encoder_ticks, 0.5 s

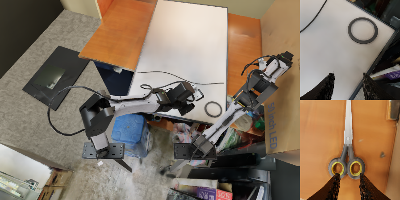R joints -47 139 125 -61 -8 -36, 384 -604 66, 27 -10 -96, -18 -98 5, 28. L joints -65 99 71 -17 -1 0, 201 -201 147, 30 -63 -72, -90 -43 0, 39. Camera -162 -16 899, 45 1 -89, 1 -100 -1
1512,3634,3473,1356,1960,1633,28,1307,3180,2851,1855,2039,2043,39

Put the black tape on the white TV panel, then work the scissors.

1496,3530,3416,1330,1898,1633,28,1307,3180,2851,1855,2039,2043,40
